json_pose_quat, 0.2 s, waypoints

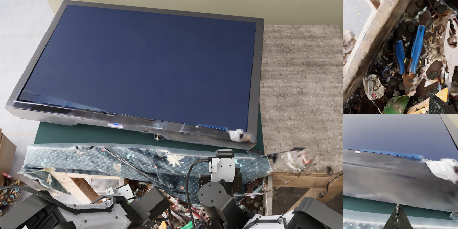R 353 -77 88, 97 1 -25, 2 -100 4, 0. L 211 157 -46, 26 16 -95, 47 -88 -2, 65. Camera 11 -10 873, 51 6 -86, 4 -100 -5
{"right": {"position": [0.353, -0.077, 0.088], "rotation": [0.008, 0.790, 0.019, 0.612], "gripper": 0.000}, "left": {"position": [0.211, 0.157, -0.046], "rotation": [0.047, -0.959, -0.239, -0.145], "gripper": 0.065}}

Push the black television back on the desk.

{"right": {"position": [0.387, -0.072, 0.088], "rotation": [-0.003, 0.775, 0.002, 0.632]}, "left": {"position": [0.225, 0.154, -0.107], "rotation": [0.048, -0.958, -0.239, -0.152], "gripper": 0.064}}
